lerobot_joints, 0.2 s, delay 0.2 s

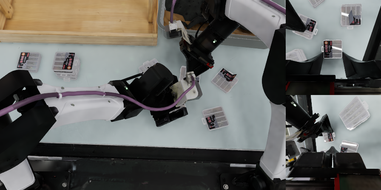R joints 15 127 100 -81 -43 -70, 306 -126 80, -40 60 -70, 86 -2 -52, 0. L joints -55 110 58 4 15 16, 226 -77 20, 16 -68 -72, -97 -24 0, 66. Camera 0 -1 708, 36 1 -93, 1 -100 -1
{"right_j1.pos": 15.1, "right_j2.pos": 126.8, "right_j3.pos": 99.6, "right_j4.pos": -81.1, "right_j5.pos": -42.9, "right_j6.pos": -69.8, "right_grip.pos": 0, "left_j1.pos": -55.4, "left_j2.pos": 110.5, "left_j3.pos": 57.7, "left_j4.pos": 4.5, "left_j5.pos": 14.8, "left_j6.pos": 15.7, "left_grip.pos": 75}

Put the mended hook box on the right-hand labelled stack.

{"right_j1.pos": 16.4, "right_j2.pos": 127.2, "right_j3.pos": 102.6, "right_j4.pos": -82.8, "right_j5.pos": -43.4, "right_j6.pos": -68.2, "right_grip.pos": 0, "left_j1.pos": -55.0, "left_j2.pos": 102.8, "left_j3.pos": 62.5, "left_j4.pos": -5.7, "left_j5.pos": 13.8, "left_j6.pos": 14.4, "left_grip.pos": 60}
